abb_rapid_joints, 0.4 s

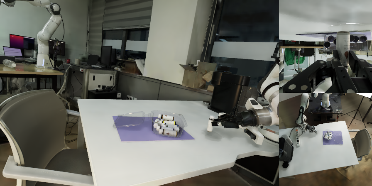R joints -43 57 4 -95 66 103 -152, 571 -172 64, 41 85 -34, -90 44 0, 23. Camera -5 384 302, 94 -29 -20, -26 -96 13
MoveAbsJ [-42.9,57.0,4.0,-95.2,66.0,103.3,-152.1], vmax, fine, tool0;
g_MoveTo 23.0;

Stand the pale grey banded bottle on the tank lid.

MoveAbsJ [-42.8,57.9,4.0,-94.5,65.6,103.3,-152.3], vmax, fine, tool0;
g_MoveTo 33.6;
